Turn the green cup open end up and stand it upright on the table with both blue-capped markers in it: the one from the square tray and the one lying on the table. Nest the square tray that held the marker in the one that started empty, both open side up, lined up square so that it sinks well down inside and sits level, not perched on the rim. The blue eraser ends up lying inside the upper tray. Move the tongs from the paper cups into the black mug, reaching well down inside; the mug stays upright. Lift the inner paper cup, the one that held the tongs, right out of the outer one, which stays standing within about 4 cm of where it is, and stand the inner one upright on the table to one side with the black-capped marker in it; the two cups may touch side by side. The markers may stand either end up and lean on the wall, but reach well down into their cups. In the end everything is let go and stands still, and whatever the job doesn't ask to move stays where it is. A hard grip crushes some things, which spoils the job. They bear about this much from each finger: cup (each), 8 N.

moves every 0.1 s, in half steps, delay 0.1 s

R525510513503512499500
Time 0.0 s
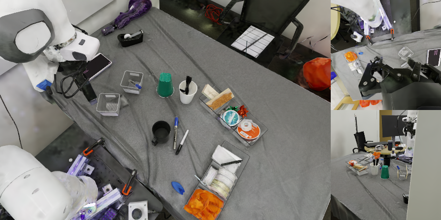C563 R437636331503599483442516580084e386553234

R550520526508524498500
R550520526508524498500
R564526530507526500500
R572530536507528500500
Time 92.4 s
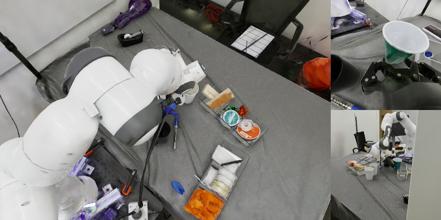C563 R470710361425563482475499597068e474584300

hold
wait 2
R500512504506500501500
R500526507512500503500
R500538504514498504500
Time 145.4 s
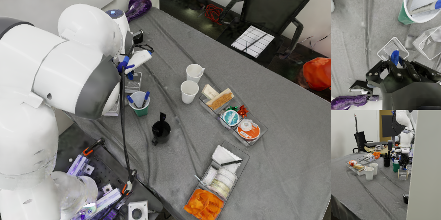C563 R454697399500600501422501437030e453564302

R499500494
R500500496
hold
hold
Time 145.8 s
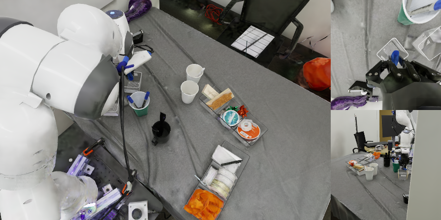C563 R454697399500600501422501437030e453564302

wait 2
R501522498
R504544498
R502568501
R497586508
R492592516
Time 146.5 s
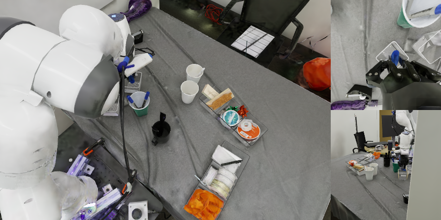C563 R456701396502600498422500437030e453565303

R492592521505502503490
R492580524505502503490
R494570529505502503490
R495550530505502503490
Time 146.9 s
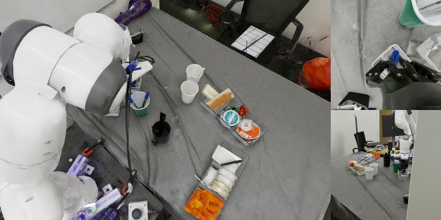C563 R455712395501600497423499437030e455570307

R495534530508502503490
R495524530508502503490
R495520527506502501490
R494520525506502501514
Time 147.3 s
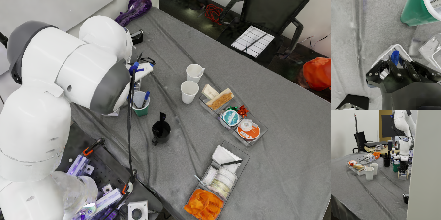C563 R456715395501600497423499437030e456572309

R494520525506502501506
R494520520505502503506
R494518513
R499512506
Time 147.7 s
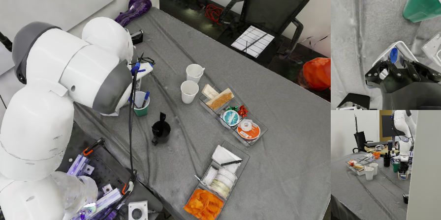C563 R455716398501600500422500437036e457574310

R501502503
R502494501
R503492499
R501492498
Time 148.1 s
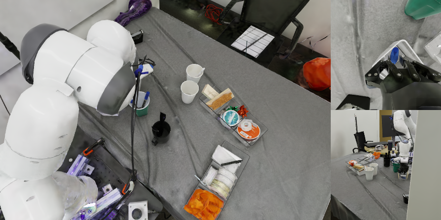C563 R455718399499600500422500438036e458576311

R499492497
R500458496
R500422496
R499390494499508497500
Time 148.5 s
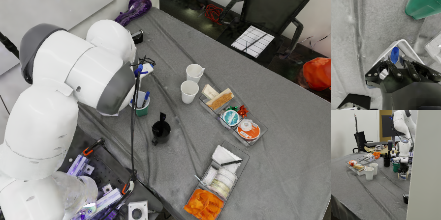C563 R455717400500600501422500438036e457575310

R499370483498514496500
R496380472496528495500
R492396464494540494500
R481424459494548491500
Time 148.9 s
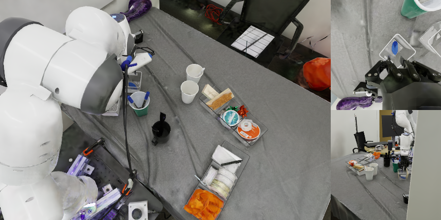C563 R455700404502600504416504445036e452567305

R472444461494552491500
R460468466495554492500
R453482470495556492500
R454500471494552494490
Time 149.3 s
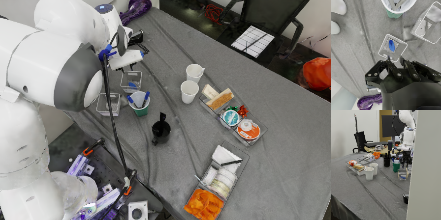C563 R452692403507600504405508469036e445561302

R462510474494544494490
R471514475494536494492
R479514477494528494500
R491510478494518494500
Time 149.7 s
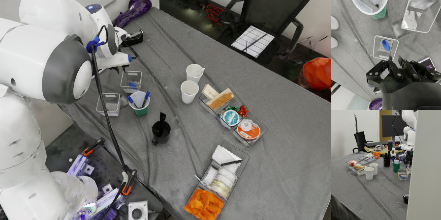C563 R444693402510600502401510490026e441560304

R497512479494516494500
R501516479496518495500
R501518479496522495500
R498522480496522495500
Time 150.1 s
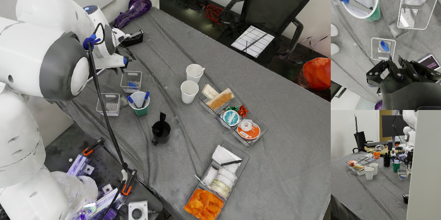C563 R443694402512599501401512500026e439560305

R496524483496522495500
R496520483495514497500
R498518485497508498500
R500514486
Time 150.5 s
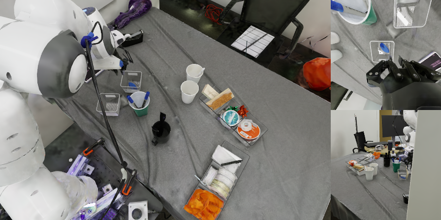C563 R443696401514599500401514510026e438560306

R501512487
R501512487
R501512487
R500510488
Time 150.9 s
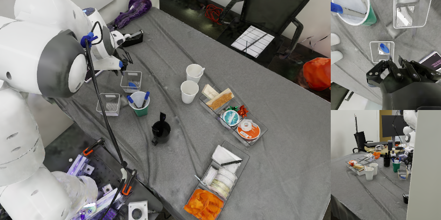C563 R443696401514599500402514511026e438560306

R498506492
R498504496
R499500497
hold
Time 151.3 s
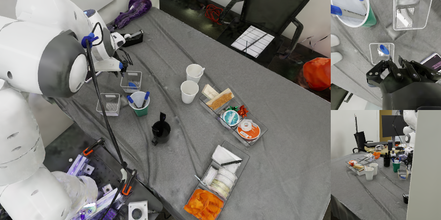C563 R443698400514599499402514511026e438561307

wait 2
R503518499498494499500
R504538498498490499500
R503550499497490501500
R498556503501494503500
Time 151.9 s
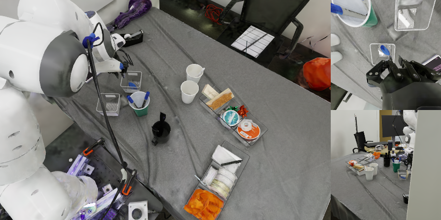C563 R443700399516599498402516508026e438561308

R496540510
R497524512
R498508515
R498500518
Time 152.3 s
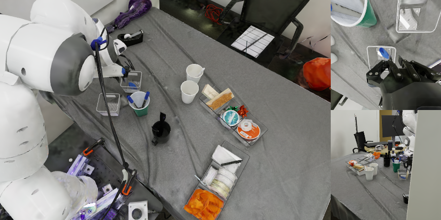C563 R443706397515599497401515506026e440564310

R498498518
R499498516
R499500513502500501474
R499502509502500501474
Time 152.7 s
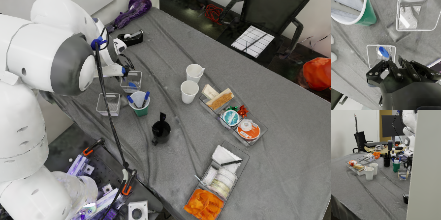C563 R443706399515599498401515506024e440564310

R500504504500500500477
R499504502500500500487
hold
hold
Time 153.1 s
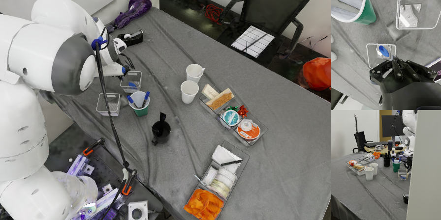C563 R443706399515599499401515506002e440564311

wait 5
R500490500499516502497
R500478500499532502497
R499462497499544502497
R499446494497550501497
R499428490496554500497
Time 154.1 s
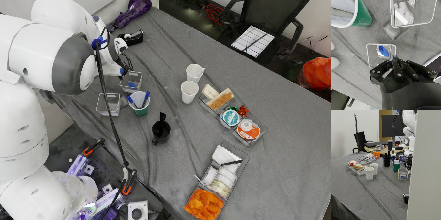C563 R443705401513599498403513521002e440564311

R500412486495556497497
R500398481495556497497
R498392477495554497497
R493390470495554497497
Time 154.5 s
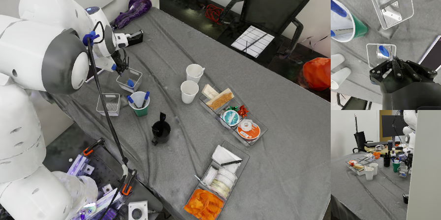C563 R443697402511599495413512547002e437562309

R489392465494554499497
R484396454494554499497
R478400448496554500497
R473410438496554500497
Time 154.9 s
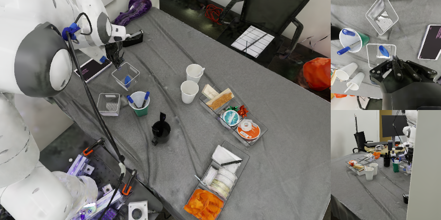C563 R443684401510599492429513569002e432557303

R467422425494554501497
R459444411494554501497
R454460400494554501497
R453478395494554501497
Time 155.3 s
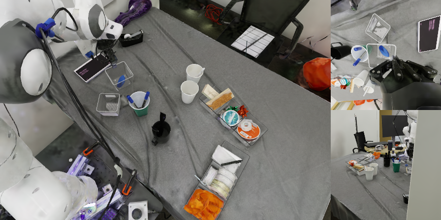C563 R439676395507599490451512586002e428552297

R454492393494554499497
R464492414496540500497
R469500426497534498497
R473504438500532500497
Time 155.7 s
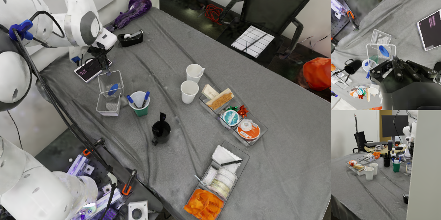C563 R434676385504599486473515595002e424549292

R474510444500530500497
R476508452502526501497
R481506459502522501497
R482504468502520501497
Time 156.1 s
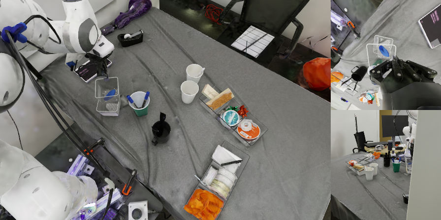C563 R432680380502599485487515598002e422548290

R485504472500520500497
R488504474500520500497
R487506475501520503497
R488508478501518503497
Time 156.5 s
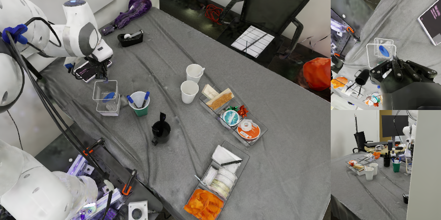C563 R431682379502599485497515599002e422548290

R489506479501514503497
R490502482501508503497
R492498483501506503497
R493496484
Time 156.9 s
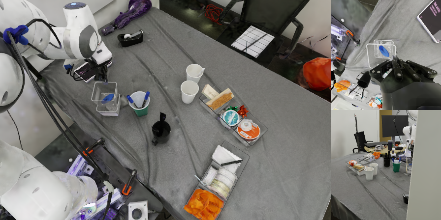C563 R431683378501599486502514599002e422548290

R493496484
R493496484
R495494485
R497492489
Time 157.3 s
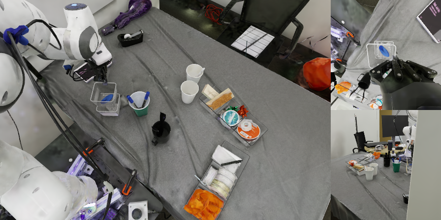C563 R430684377500599485504515599002e422548290

R501490491
R501492494
R500494496
hold
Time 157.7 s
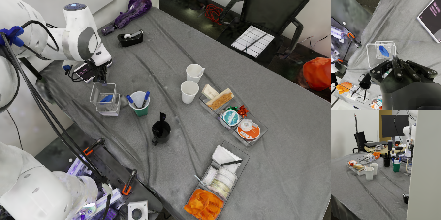C563 R430683376499599486505514599002e421548288

hold
hold
hold
hold
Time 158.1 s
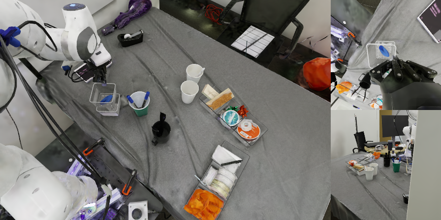C563 R430682376500599486504514599002e421548288

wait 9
R498522503
R495542504498500499497
R497562505
R500572504498500496497
R500576504
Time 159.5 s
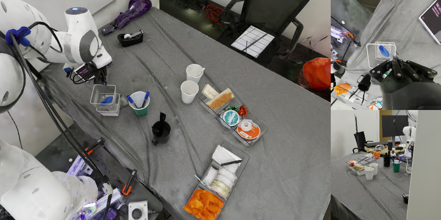C563 R429687376499599485503515599002e423549291

R502576504
R504568505
R507560504
R507540504
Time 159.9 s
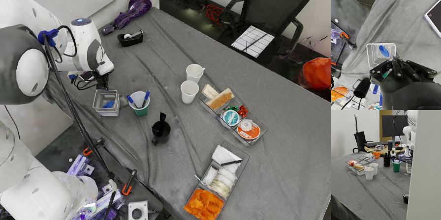C563 R429697376498599485503515599002e428552297

R506522506
R505508508
R505504508500500493497
R503502507
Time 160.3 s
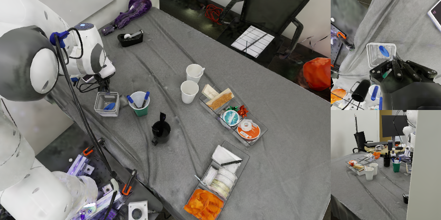C563 R429701376499599485503515599002e430554300

R504502505
R503502502500500500517
R504502500500500500517
R503502499500500500516
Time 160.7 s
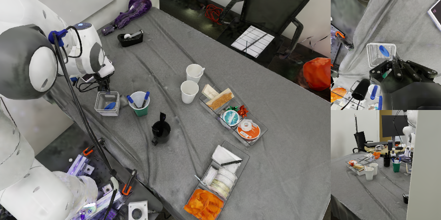C563 R429701376501599485503515599008e429554300

R501502498500500500507
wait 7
R498478499
R498456499
R498416499
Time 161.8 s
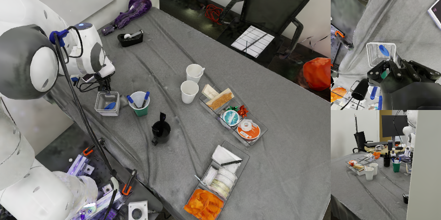C563 R430701377501599485504515599020e429554300

R498380496
R497354489
R501344484
R501384479
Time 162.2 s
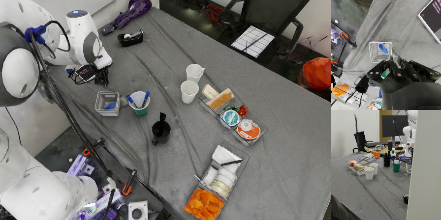C563 R430688379501599486505514599020e424550294

R500428477
R497466475495498504500
R496490476494498506500
R496496476494498506500
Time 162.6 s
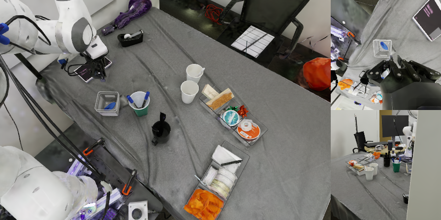C563 R430676379503599487505512599020e419547286

R495496478494498506500
R496494483495498504500
R497492489
R499492494
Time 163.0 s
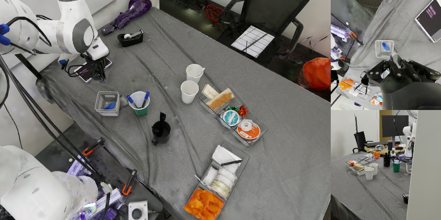C563 R430677377501599485504515599020e419547286

R499492497
R500496500
hold
hold
